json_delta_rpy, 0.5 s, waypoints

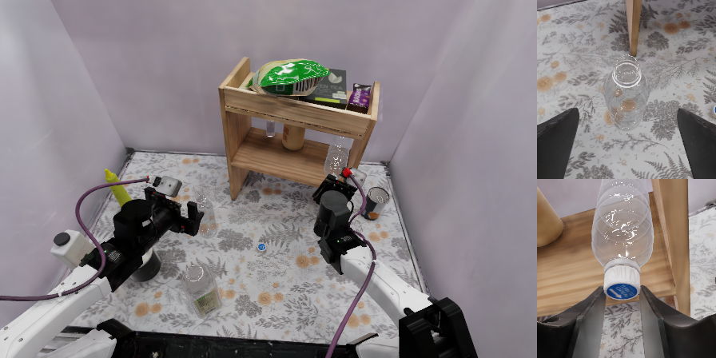R 416 -230 260, 96 -26 -3, -26 -92 -28, 29. L 323 175 232, 91 -32 -28, -33 -94 1, 84. Camera -110 -50 866, 66 1 -75, 4 -100 3

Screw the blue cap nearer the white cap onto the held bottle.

{"right": {"position": {"x": -1.8, "y": 0.4, "z": -12.3}, "rotation": {"roll": 0.5, "pitch": 0.9, "yaw": 0.2}, "grip": 0.61}, "left": {"position": {"x": 0.9, "y": 0.0, "z": 1.7}, "rotation": {"roll": 0.0, "pitch": -0.5, "yaw": 0.1}, "grip": 1.00}}
